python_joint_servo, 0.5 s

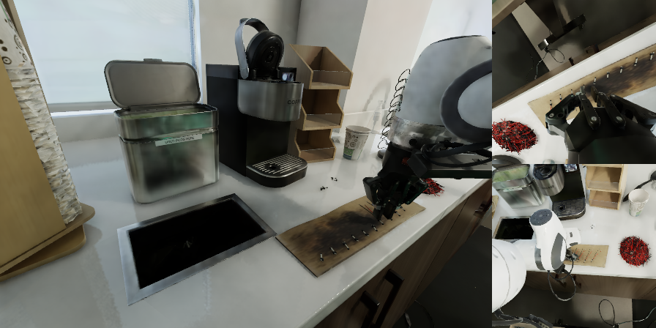R joints 17 -6 -19 -156 -5 152 31, 411 -11 35, 3 -1 -100, 49 87 1, 23. Camera 262 484 331, 74 -53 -42, -56 -83 4
arm.servo_j([0.296, -0.109, -0.339, -2.714, -0.081, 2.650, 0.536])
arm.gripper.move(0.023)

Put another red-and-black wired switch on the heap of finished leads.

arm.servo_j([0.299, -0.049, -0.352, -2.689, -0.030, 2.651, 0.463])
